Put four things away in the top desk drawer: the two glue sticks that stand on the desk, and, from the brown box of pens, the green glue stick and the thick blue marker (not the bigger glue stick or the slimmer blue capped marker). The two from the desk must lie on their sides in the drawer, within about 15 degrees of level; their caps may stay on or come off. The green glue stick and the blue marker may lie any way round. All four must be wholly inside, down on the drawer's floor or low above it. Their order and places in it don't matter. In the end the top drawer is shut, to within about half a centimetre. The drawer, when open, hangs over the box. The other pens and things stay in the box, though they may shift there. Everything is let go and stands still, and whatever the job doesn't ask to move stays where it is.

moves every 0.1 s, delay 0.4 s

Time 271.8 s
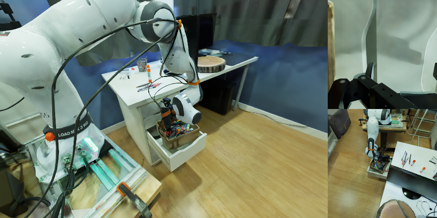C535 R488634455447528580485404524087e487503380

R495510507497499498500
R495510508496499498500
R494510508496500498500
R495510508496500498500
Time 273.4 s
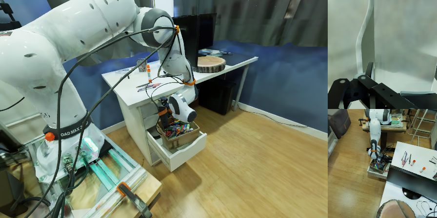C535 R483637462447528580485404523087e485506383

hold
hold
hold
R499506499498500499500
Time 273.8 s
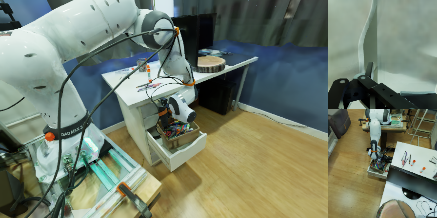C535 R483638463447527580485404523088e485507383

R499513499496499498500
R500516497496499498500
R501519495496499498500
R505519490495499497500
R508518485494499497500
R512518479493499496500
R516518474492499496500
R521517466489499493500
R525516460486500491500
R528514454482500490500
R530513451480500488500
R531512449478500487500
R532511447478500487500
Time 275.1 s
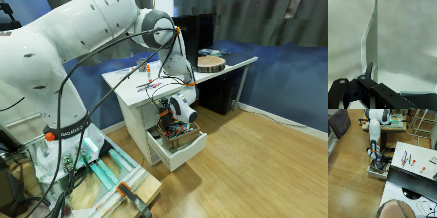C535 R485638459447529579483404524088e486505382

R531509447478500488500
R531508447477500488500
R528508449478500489500
R526507452478500490500
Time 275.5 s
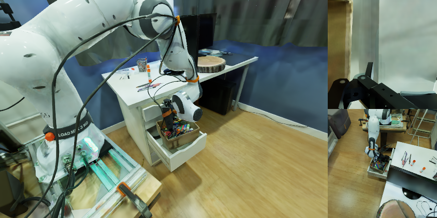C535 R492638449450542576475409534088e485499381

R521507459480501491500
R517507465481501492500
R513504471483501492500
R510502474483500493500
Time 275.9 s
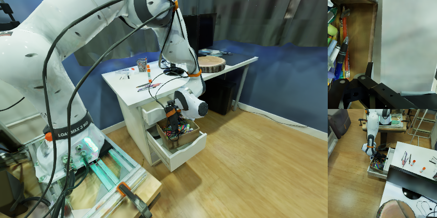C535 R500637439455555570467417545088e484492381

R508497477484500493500
R507492479484500493500
R508479478480500490500
R509466477476501487500
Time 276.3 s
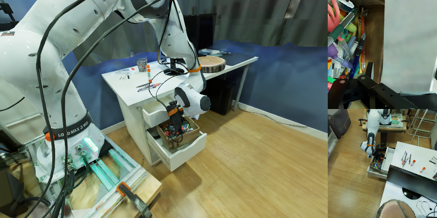C535 R504637434458564564463423552088e481487382

R514457479474501485500
R516451482473501484500
R518452487474501485500
R519456488474502484500
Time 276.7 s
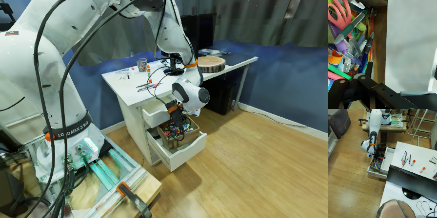C535 R506635431463575555457434562088e476481384

R513469489481502489500
R506481490488502493500
R501490489494502496500
R502494487496503497500
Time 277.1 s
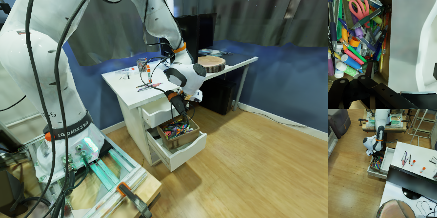C535 R513624428476591534448458574088e465470388

R502494488496502498500
R502493492497502498500
R500493496498501498500
R498493499
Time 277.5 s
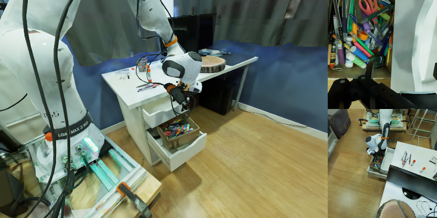C535 R514621428480594527446466577088e459466390

R497495500
R498498500
hold
R501502499
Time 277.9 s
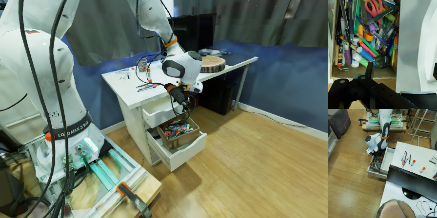C535 R515620426482595526447469579088e459466390

R502502499
R502502500
R501502500
R501502501
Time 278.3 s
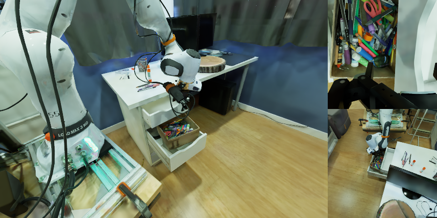C535 R514618426483595525447469579088e458464390

R501502501
R501502501
R501502501
R501502501
R501502501
R501502501
R501502501
R501501501
R501501501
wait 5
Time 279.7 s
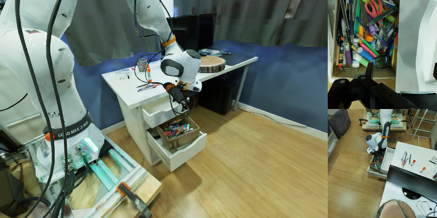C535 R515619426483595525447470579088e458465390

R506502498498494498460
R513505496495487495460
R519507494493482492460
R523510492492480490460
R524511491492479490460
R523512491492478489470
R523514491491477489480
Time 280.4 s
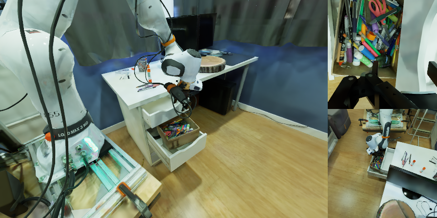C535 R517619425483596521439473575064e458466391

R523515492491477489489
R523524494492476490500
R524532495492476490500
R520541497494480492500
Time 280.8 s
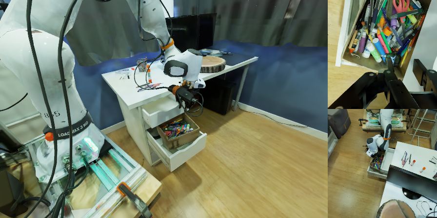C535 R523623423489599511423485562026e459470393

R516547500496484494500
R512547503497487496500
R510536504499491497500
R510530504500493498500
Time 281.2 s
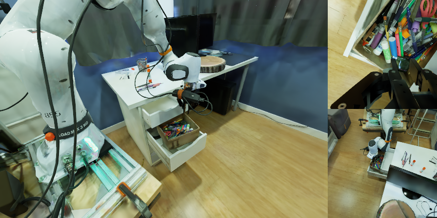C535 R529630421496600502410496544025e460477397

R510524504501494499500
R509520504501495499500
R508518504501496499500
R507516504501496499500
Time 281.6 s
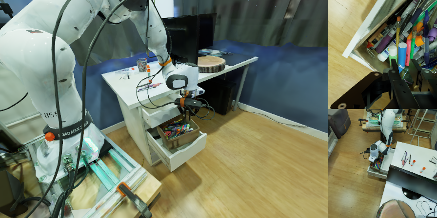C535 R530642421499600499406499534025e463487400

R506513504501497499500
R506512503501497498500
R506511502501497498500
R505510502501497499500
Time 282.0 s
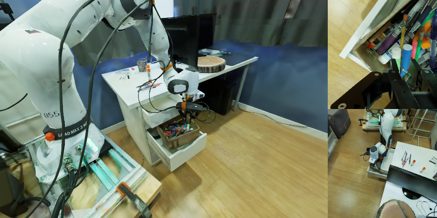C535 R531648422498600499405499531025e465492401

R505509502500497499500
R505506502
R504503502
R504501502
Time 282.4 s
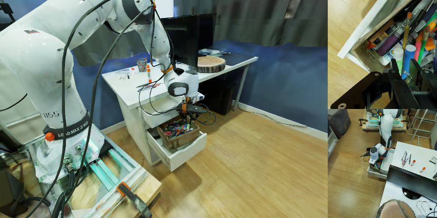C535 R531651422499600499404499530025e466495401

R503500501
R503500501
R503500501
R503500500
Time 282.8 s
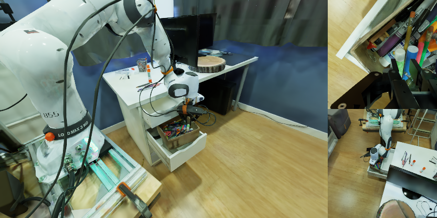C535 R532653422499600499404499529025e467497401

R502500500
hold
hold
hold
hold
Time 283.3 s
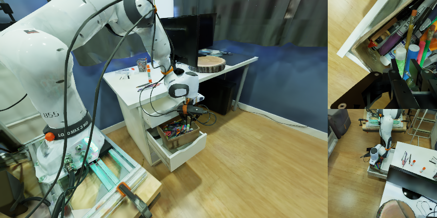C535 R532653423499600499404500528025e467497401

hold
R499503501501499500500
R499506501501497500500
R499508501500496500500
R500509501500495500500
R500510501500495500500
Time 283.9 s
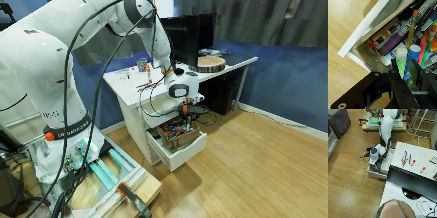C535 R532653423500600499404500527025e467497401

R500510502500496500500
R501511501500497500500
R501511501
R501511501
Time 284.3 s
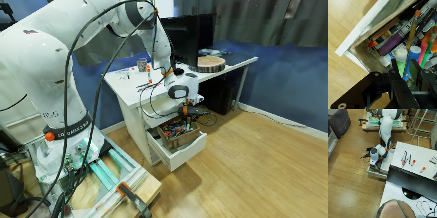C535 R532655423500600499403500523025e468499401

R501509501
R501508501
R501509501
R501507501
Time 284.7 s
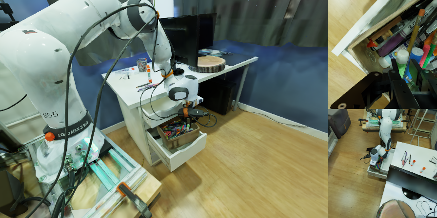C535 R532658423500600500402500520025e469501400

R501508500
R501509500
R500508500
R500500500
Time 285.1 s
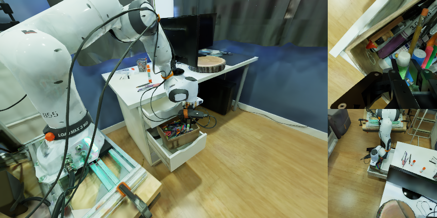C535 R532661423500600500402500520025e469503400

hold
hold
hold
R500500500500500500475
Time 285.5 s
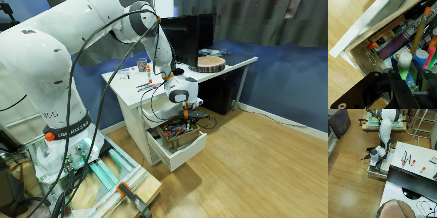C535 R532661423500600500402500520025e469504400

R500500500500500500475
R501500499500500500478
R502500498500500500483
R502500498500500500483
R502500498500500500483
R502500498
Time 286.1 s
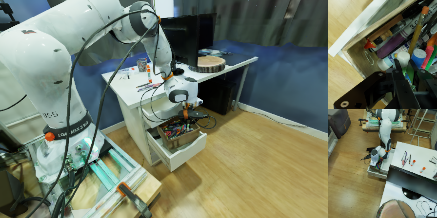C535 R532661424499600500402499520016e470504400

R502500498
R501500498
R501500498
R502500498
R501500498
R501500498
R502500498
R501500498
R501500498
R501500498
R501500498
R501491495
R500483492
R499463490
R498444487
R492426488500499500490
R485414489501497500490
R482431491
R475430490501496501490
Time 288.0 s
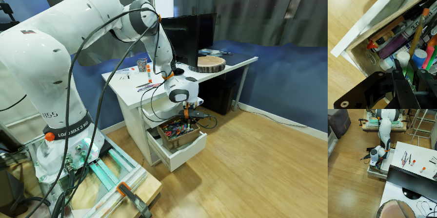C535 R533657422500600500402500520016e469499399

R469430488501494502490
R465424487501492502490
R463418487501491502490
R465436489501493502490
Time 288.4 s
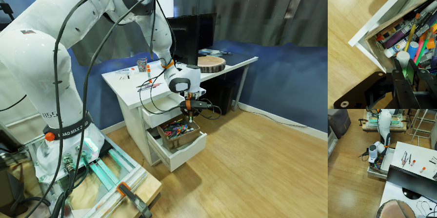C535 R535638421502600503402502517016e467483395

R456441494500490503490
R449445499498486503490
R443459508495482503490
R439472516493480502490
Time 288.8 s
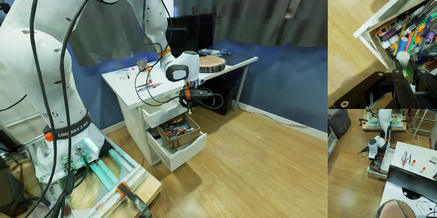C535 R531619420504600505400503509016e461468390

R447484514494485502490
R450495514492486502490
R454502514491486501490
R461502511492489501490
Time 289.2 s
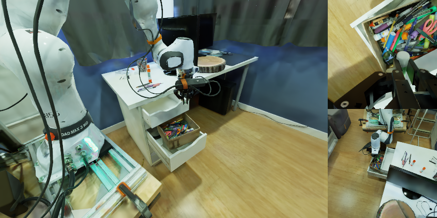C535 R522608424504600503400504491016e453458386

R460505514492488501490
R459507516491487500490
R464507513491489500490
R467516514494489501490
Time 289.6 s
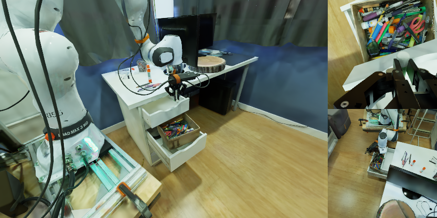C535 R510607431505600498404504473016e446456389

R470524515498490503490
R477526513500491503490
R484534512505492505490
R489538510508494506490
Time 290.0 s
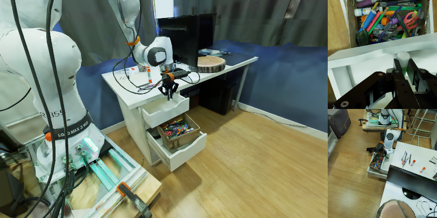C535 R500610437506600493409503458016e442457392

R493533507508496506490
R496532504508498506490
R496528505507499505490
R494525506506500505490
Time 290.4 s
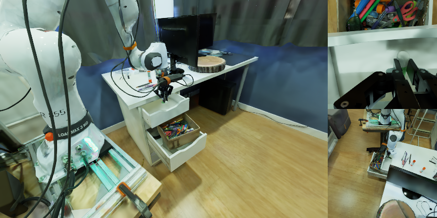C535 R494618441503600497414501449016e444461395

R494519505505500504490
R494517504504501503490
R494514503503501503490
R494513502503501503490
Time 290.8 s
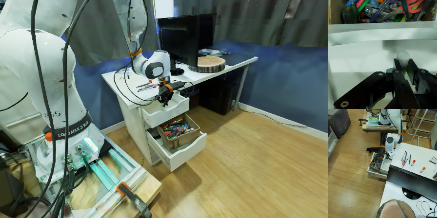C535 R494627442498600504415501447016e454467394

R494513502503501503490
R494513502503501503490
R494513501502501502490
R494512501502500502490
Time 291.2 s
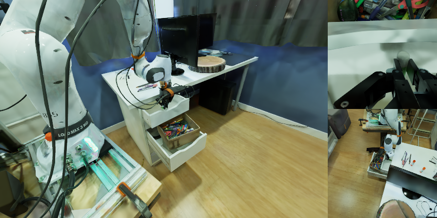C535 R494631443496600508415501447016e459470393

R494509501501500502514
R494506501501500502513
R494503500500501501513
R494502500500501501506
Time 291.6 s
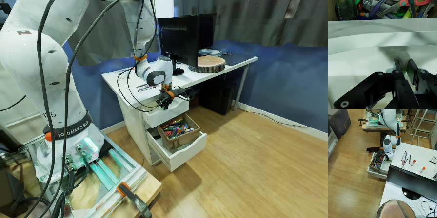C535 R494634443494599510415501447016e463473393

R493502499
R493502499
R494502499
R496501498
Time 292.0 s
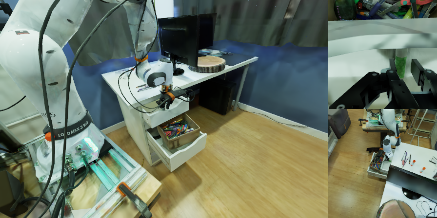C535 R494635443494599511415501447029e464474392

R497501498
R498500499
R498500499
hold
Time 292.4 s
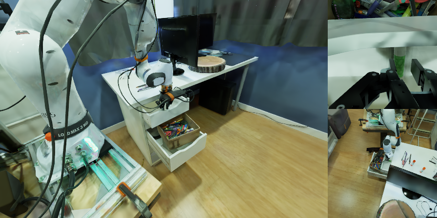C535 R493636443493599512415500448030e464474392

hold
R501499498
R501499498
R502499498
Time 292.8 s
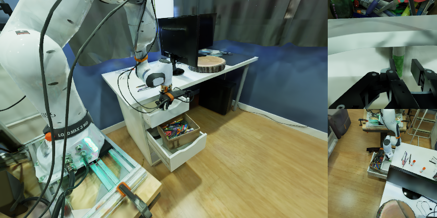C535 R492636444493599511415500448030e464474393

R501499498
hold
hold
hold
hold
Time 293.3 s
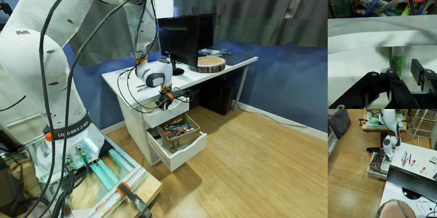C535 R492636443493599511415500448030e464474393

R501475498498500499500
R503452496496501498500
R506432492494503497495
R506419488492506498495
R514435480493512499500
R522456473494517501500
